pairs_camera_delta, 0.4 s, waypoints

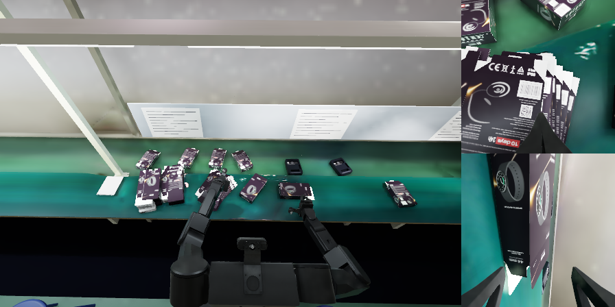R 449 295 1286, 3 -49 87, 0 -87 -49, 63. L -40 193 1349, 24 1 97, 93 28 -23, 0. Camera 1247, 0 -64 -77

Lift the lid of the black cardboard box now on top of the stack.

R: position x=-1 y=-6 z=-4 rotation rx=+1.0 ry=-0.3 rz=+0.0 grip=+1 | L: rotation rx=+0.0 ry=+0.0 rz=-0.1
